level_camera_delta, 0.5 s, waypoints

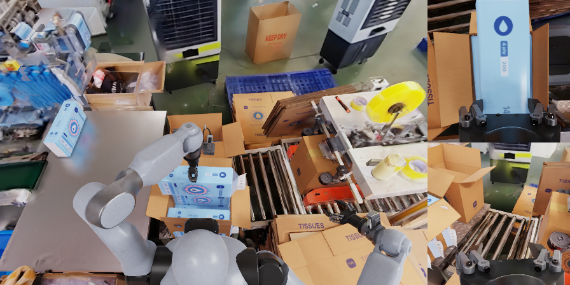R 533 1108 407, -38 58 72, 87 -3 49, 81. L -94 975 500, 0 100 0, -6 0 -100, 73. Camera 1619, -1 82 57, 100 1 0

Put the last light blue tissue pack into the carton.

R431549522499467501419 L502602509486499500460
